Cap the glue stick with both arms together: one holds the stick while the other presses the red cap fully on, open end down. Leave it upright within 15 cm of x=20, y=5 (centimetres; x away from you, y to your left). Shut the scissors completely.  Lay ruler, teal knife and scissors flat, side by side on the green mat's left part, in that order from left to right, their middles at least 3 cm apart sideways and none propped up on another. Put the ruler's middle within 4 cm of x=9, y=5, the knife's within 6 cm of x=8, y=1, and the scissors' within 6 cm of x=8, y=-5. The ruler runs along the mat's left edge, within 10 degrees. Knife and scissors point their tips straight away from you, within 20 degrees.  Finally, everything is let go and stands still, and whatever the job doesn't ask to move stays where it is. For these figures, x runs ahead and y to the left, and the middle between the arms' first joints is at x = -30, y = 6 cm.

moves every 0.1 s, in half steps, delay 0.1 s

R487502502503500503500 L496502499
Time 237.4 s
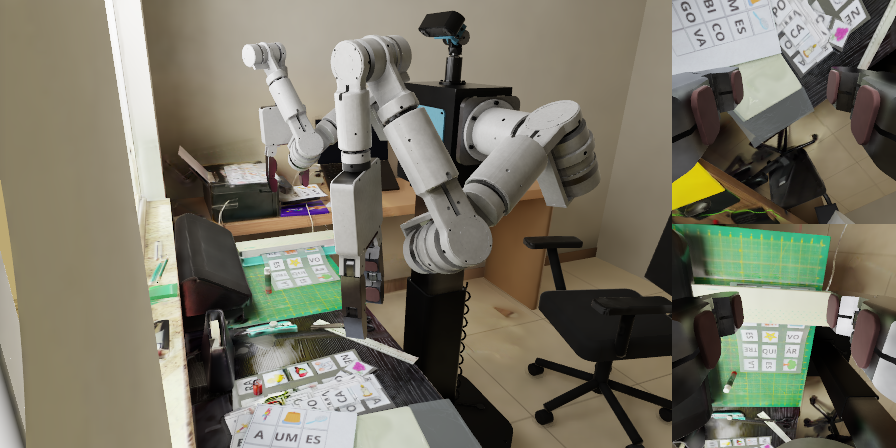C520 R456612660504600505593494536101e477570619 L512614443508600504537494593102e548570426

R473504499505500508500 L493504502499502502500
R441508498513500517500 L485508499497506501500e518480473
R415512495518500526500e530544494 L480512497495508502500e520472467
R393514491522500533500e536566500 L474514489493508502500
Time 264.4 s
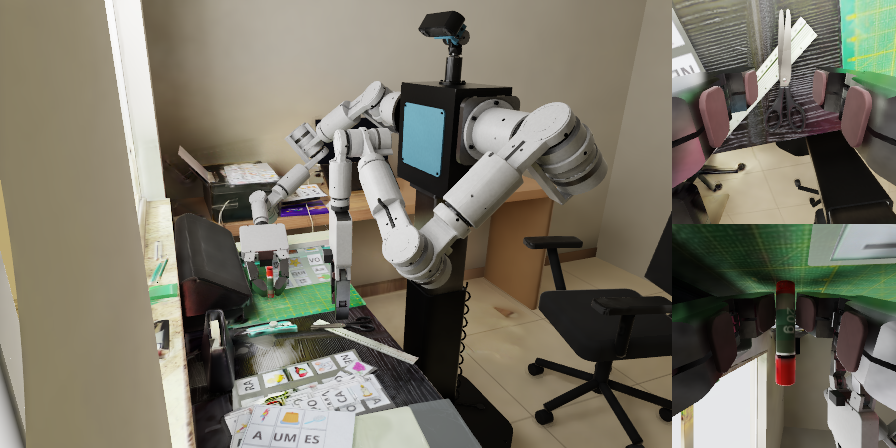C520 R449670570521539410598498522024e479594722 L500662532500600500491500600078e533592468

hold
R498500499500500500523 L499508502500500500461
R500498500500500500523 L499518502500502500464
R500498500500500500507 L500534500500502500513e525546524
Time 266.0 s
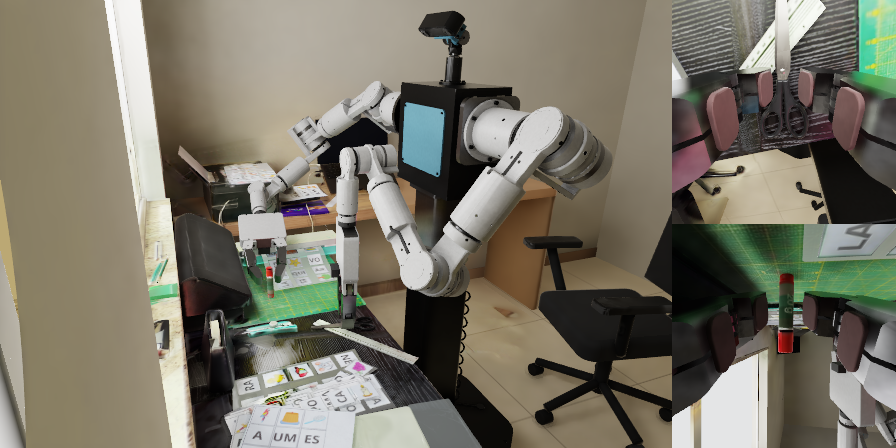C520 R446664580521540411598498522046e480589729 L505672533500600500492500600037e544609478

hold
L500500500500500500507
hold
hold
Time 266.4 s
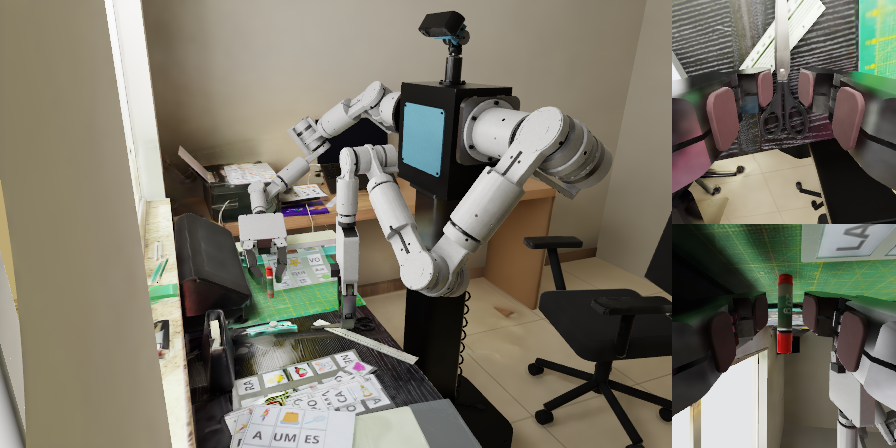C520 R446664580521540411598498522046e480589729 L505672533500600500492500600034e544609478

hold
L500500500500500500508
hold
hold
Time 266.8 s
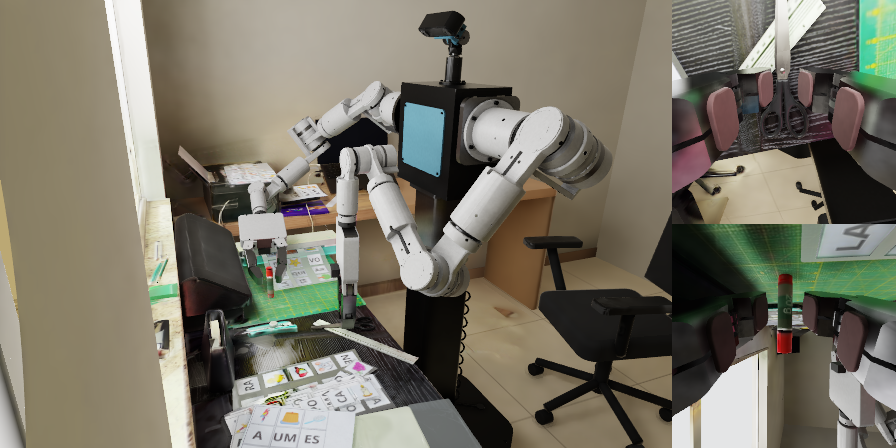C520 R446664580521540411598498522046e480589729 L505673533500600500492500600032e544609478

L500500500500500500505
hold
hold
hold
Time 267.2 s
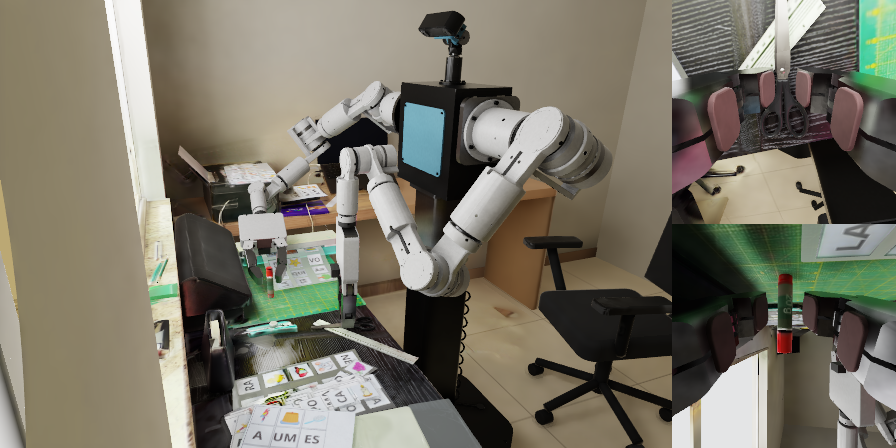C520 R446664580521540411598498522046e480589729 L505673533500600500492500600032e544609478

L501500498500500500508
hold
hold
L500500500500500500507
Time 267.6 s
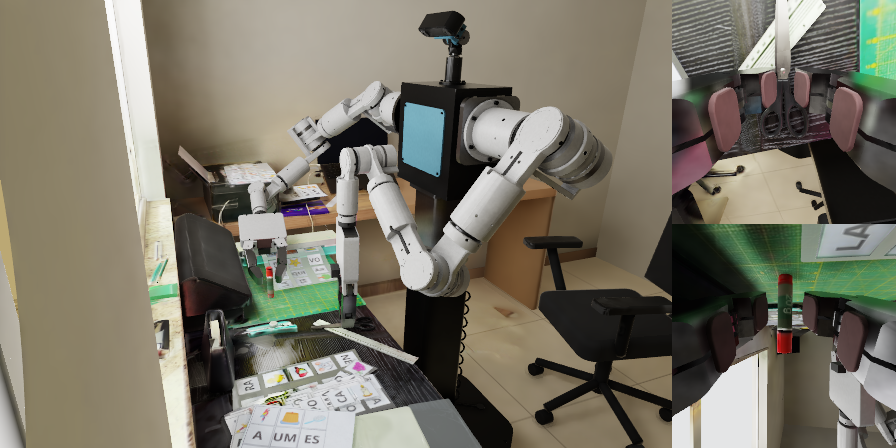C520 R446664580521540411598498522046e480589729 L505673533500600500492500600039e544609478

hold
hold
hold
L500500500500500500507
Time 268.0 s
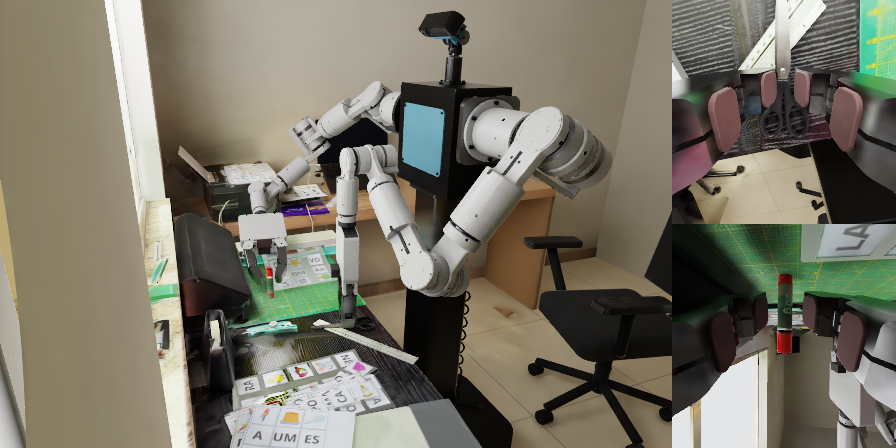C520 R446664580521540411598498522046e480589729 L505673533500600500492500600039e544609478

hold
hold
hold
L500500500500500500507
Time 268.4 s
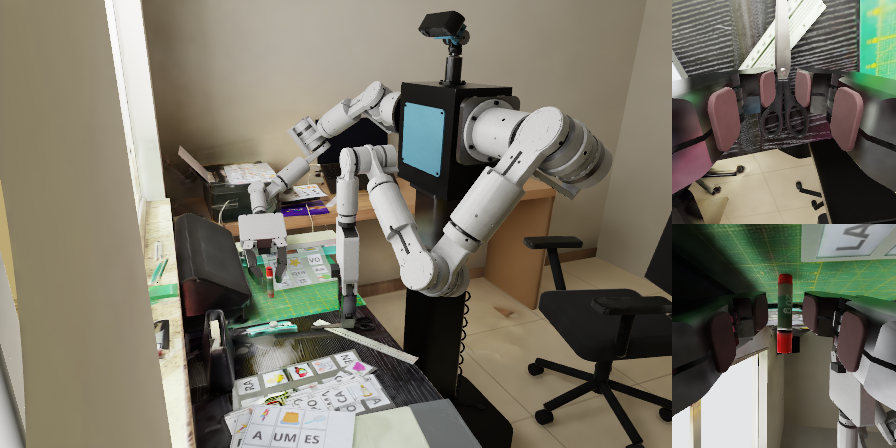C520 R446664580521540411598498522046e480589729 L505673533500600500492500600039e544609478

hold
hold
L500500500500500500507
hold
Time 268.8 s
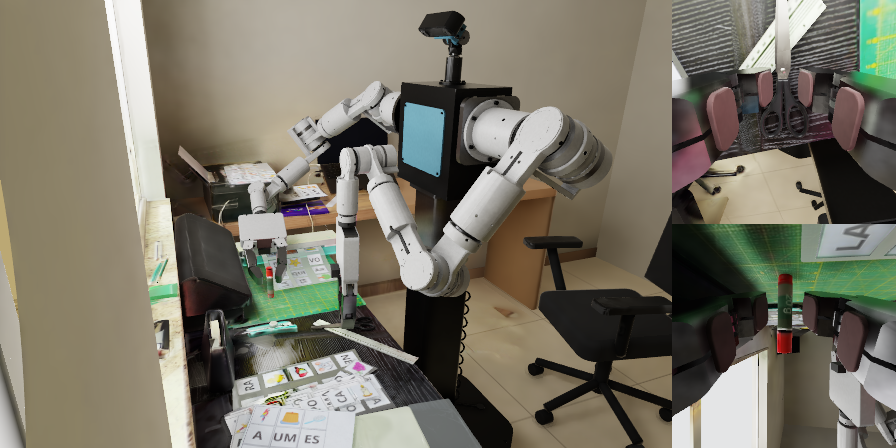C520 R446664580521540411598498522046e480589729 L505673533500600500492500600039e544609478

hold
hold
L500500500500500500505
hold
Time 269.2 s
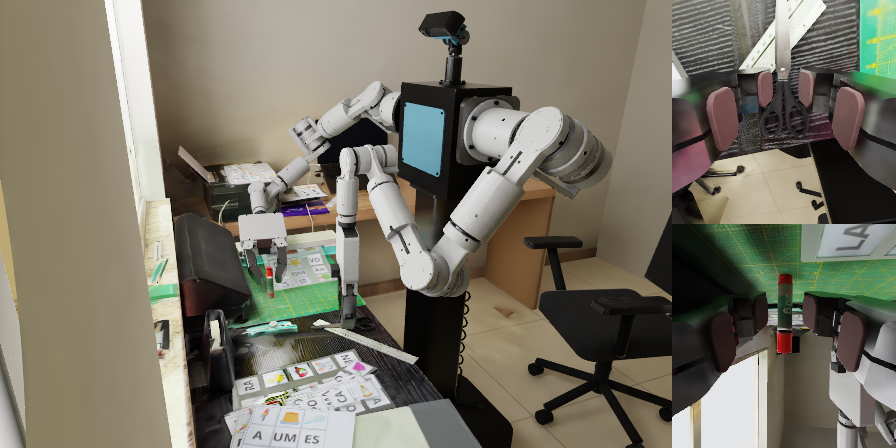C520 R446664580521540411598498522046e480589729 L505673533500600500492500600037e544609478

hold
L500500500500500500508
hold
hold
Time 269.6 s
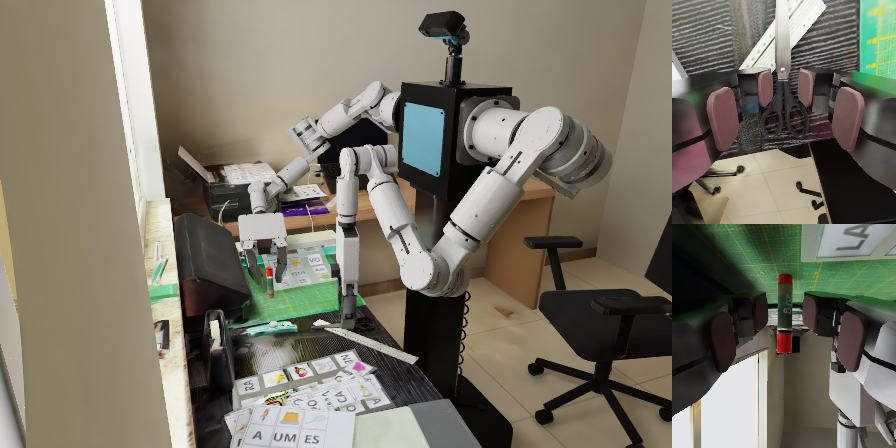C520 R446664580521540411598498522046e480589729 L505673533500600500492500600033e544609478

hold
L500500500500500500507
hold
hold
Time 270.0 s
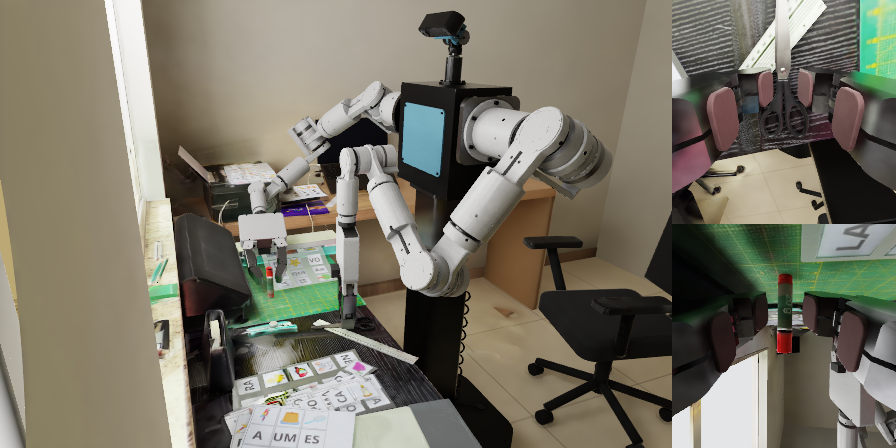C520 R446664580521540411598498522046e480589729 L505673533500600500492500600031e544609478

hold
hold
hold
hold
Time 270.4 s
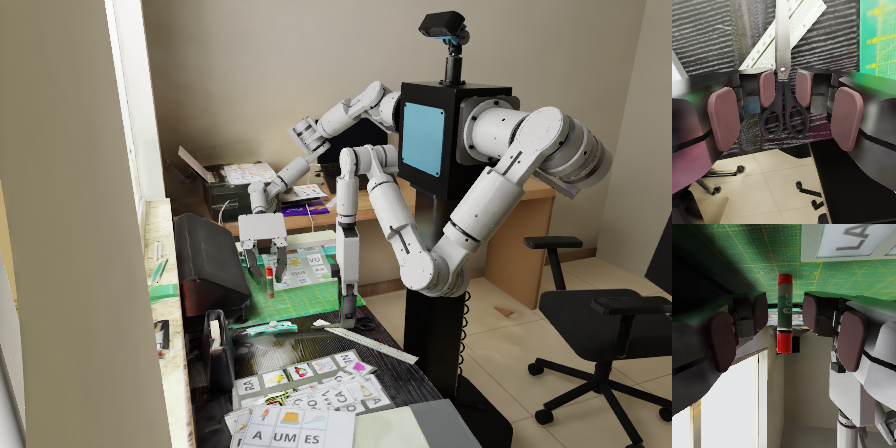C520 R446664580521540411598498522046e480589729 L505673533500600500492500600030e544609478

L500500500500500500509
R509498503503496503500 L512504502
R521498507508490507500 L521508506
R545494516517478517500 L529506525501486498506
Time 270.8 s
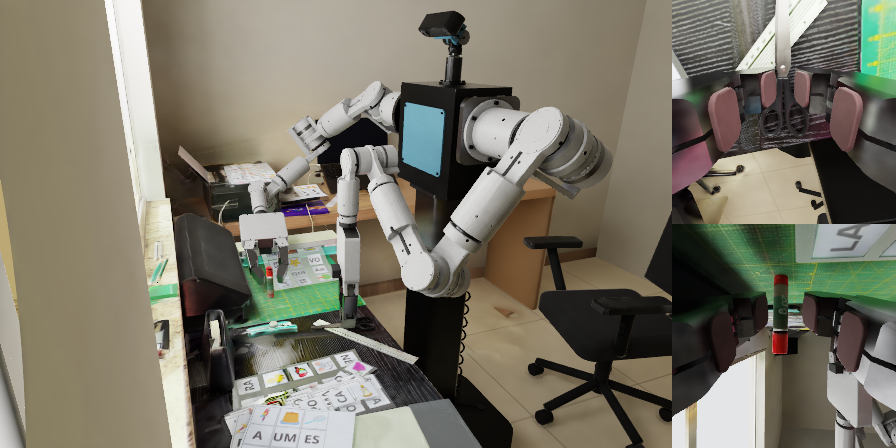C520 R449664581523543413597499525046e479587729 L506673534499600501492499600038e545610479

R567490522525468524500 L531504539499474496500e525530566
R500500500500500500500 L500500500500500500500
R500500500500500500500 L500500500500500500506
R525514513509492503500 L496502488
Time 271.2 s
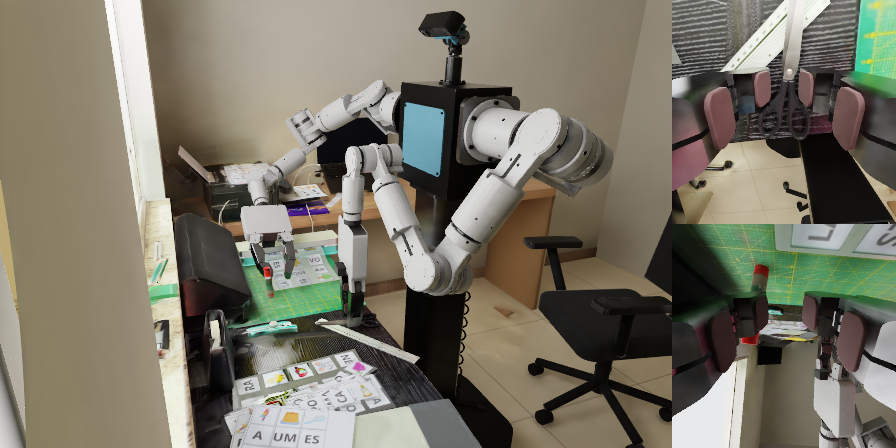C520 R456666585528552420594502535046e476582730 L508673535500600499482501598038e547612484

R506494502503496503500 L495498490
R496498499 L497498497500500500505
R543492511513474517510 L511500517501498498506
R583480524526448535510 L524502534503494497500
